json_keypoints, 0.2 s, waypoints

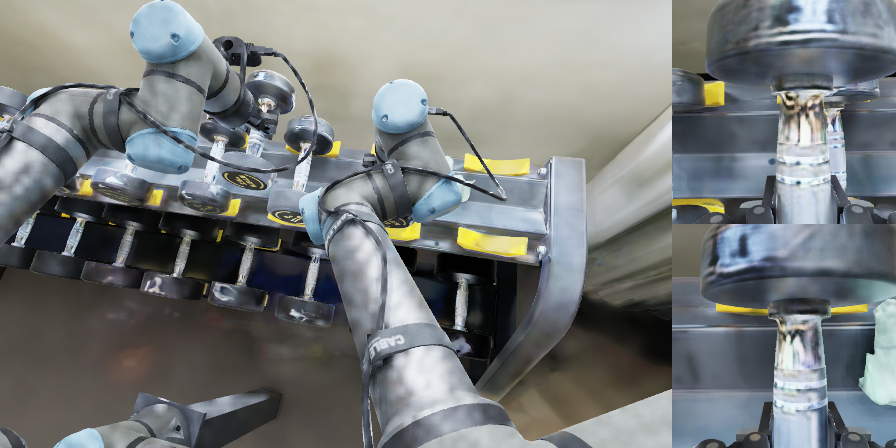R 655 -77 92, 21 1 -98, 3 -100 0, 34. L 640 203 220, 26 1 -97, 3 -100 0, 33. Camera 269 -122 786, 33 20 -92, 23 -96 -13
{"right": {"points": [630.3, -77.7, 209.3, 654.6, -50.0, 92.0, 656.2, -103.6, 91.9]}, "left": {"points": [608.4, 201.6, 335.5, 640.5, 176.5, 219.5, 638.7, 229.8, 219.7]}}

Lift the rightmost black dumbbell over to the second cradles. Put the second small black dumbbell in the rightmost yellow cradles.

{"right": {"points": [631.2, -77.6, 197.3, 656.1, -66.4, 80.0, 656.7, -86.9, 80.0]}, "left": {"points": [608.5, 201.8, 335.6, 640.1, 193.5, 219.7, 639.4, 213.5, 219.8]}}
